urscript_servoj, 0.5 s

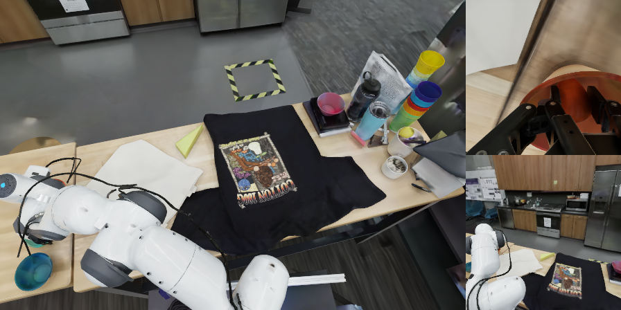R joints 54 61 3 -64 -19 142 39, 478 678 36, 27 14 -95, -49 87 -1, 34. Camera 3 42 1092, 48 -6 -88, -12 -99 0
servoj([0.9494, 1.0726, 0.0494, -1.1198, -0.3297, 2.4726, 0.6771])
rq_move(156)

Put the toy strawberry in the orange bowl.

servoj([0.9530, 1.1223, 0.0432, -1.0492, -0.3323, 2.4860, 0.6803])
rq_move(255)
